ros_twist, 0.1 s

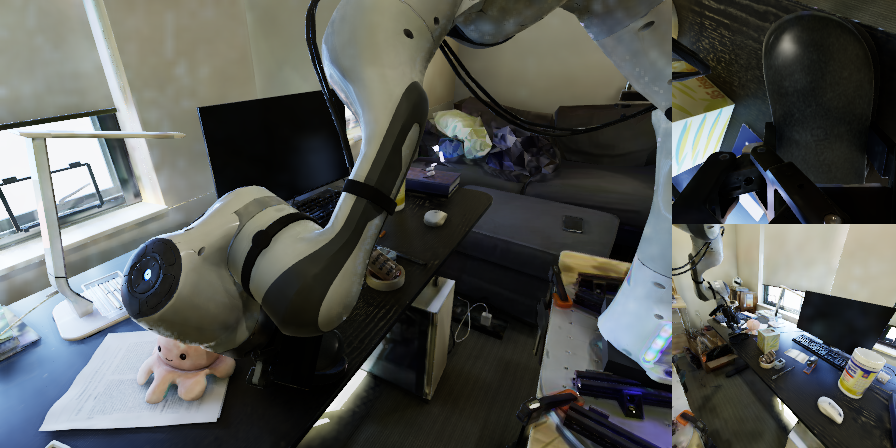R 490 287 75, 11 -59 -80, -20 78 -60, 65. Camera 172 612 519, 50 -74 -44, -84 -54 -5

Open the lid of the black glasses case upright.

twist: {linear: {x: 0.000, y: 0.000, z: 0.000}, angular: {x: -0.10, y: -0.04, z: 0.01}}
gripper: {position: 0.025}
